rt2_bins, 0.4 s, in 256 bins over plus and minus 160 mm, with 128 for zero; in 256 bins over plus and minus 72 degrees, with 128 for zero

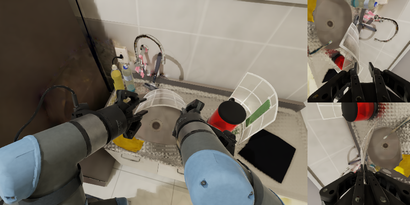R 402 -38 379, 74 11 -67, -66 34 -67, 4. L 368 93 417, 77 -32 -54, 62 24 74, 34. Camera 152 3 792, 53 13 -84, 24 -97 0

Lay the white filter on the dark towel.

0 152 70 164 131 121 138 255 170 189 98 166 122 113 135
